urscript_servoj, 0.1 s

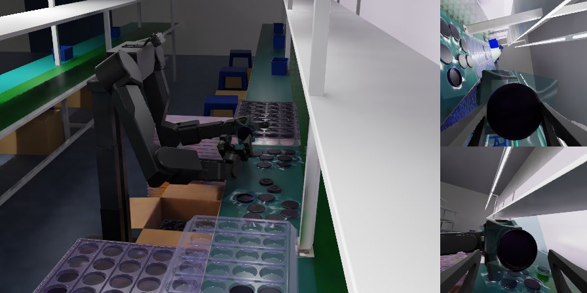R joints -34 33 67 -80 -28 19 -53, 408 -34 177, 22 84 49, 92 -35 18, 81. L joints 15 3 0 86 92 -1 -80, 429 16 181, 15 -98 12, -21 9 97, 60. Camera 518 -1829 799, -10 93 -34, 99 10 0
servoj([-0.5980, 0.5732, 1.1655, -1.3963, -0.4900, 0.3391, -0.9286]) # right
rq_move(49) # right
servoj([0.2603, 0.0529, 0.0086, 1.5042, 1.6063, -0.0159, -1.4033]) # left
rq_move(101) # left

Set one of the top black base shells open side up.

servoj([-0.6043, 0.5611, 1.1674, -1.3883, -0.4922, 0.3391, -0.9229]) # right
rq_move(46) # right
rq_move(131) # left
